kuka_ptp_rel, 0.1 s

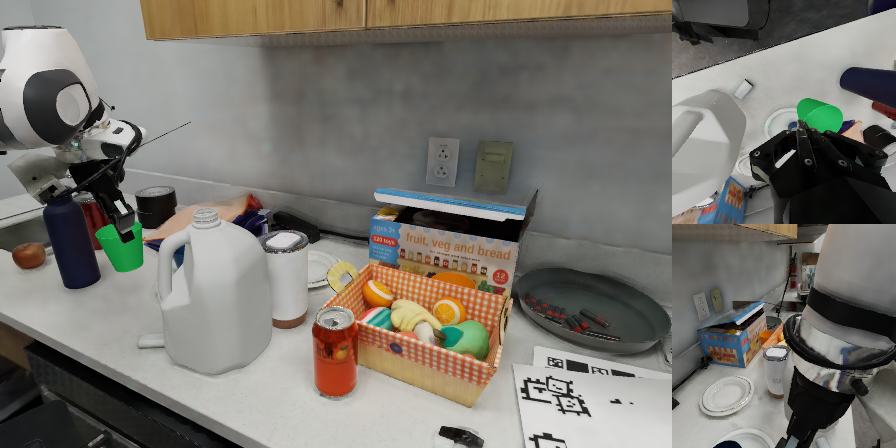R joints 23 -1 24 -144 -2 159 50, 359 390 164, 20 18 -96, -5 98 17, 3. Camera 178 -348 448, 64 67 -38, 72 -70 -1

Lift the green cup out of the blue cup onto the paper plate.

PTP_REL {A1 0.27, A2 1.81, A3 -0.40, A4 0.58, A5 -2.31, A6 0.57, A7 2.03}
GRIP(0.0)
